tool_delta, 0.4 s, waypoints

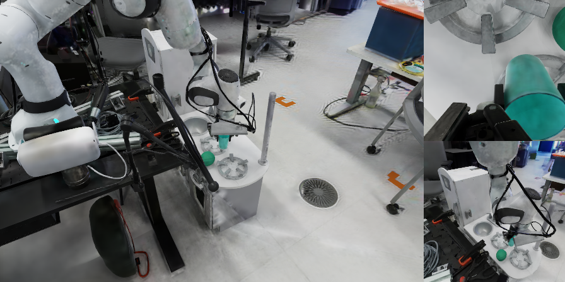R 50 765 897, -2 98 21, -100 -1 -4, 48. Camera 886, 0 66 76, 100 0 0

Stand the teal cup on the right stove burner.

R547470501500500498460
